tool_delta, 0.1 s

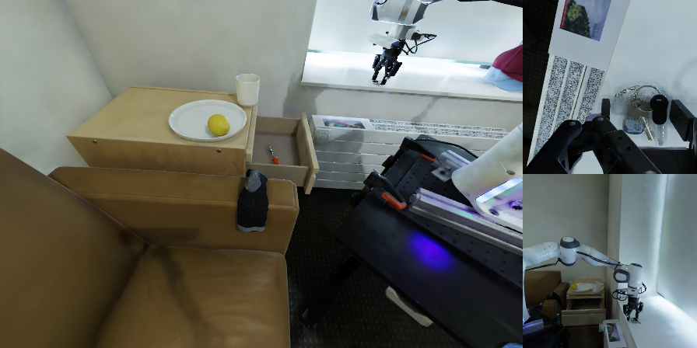R 578 334 970, 0 100 -3, -25 3 97, 62. Camera 423, 4 72 69, 100 -6 0

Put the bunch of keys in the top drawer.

R494508504497499499499
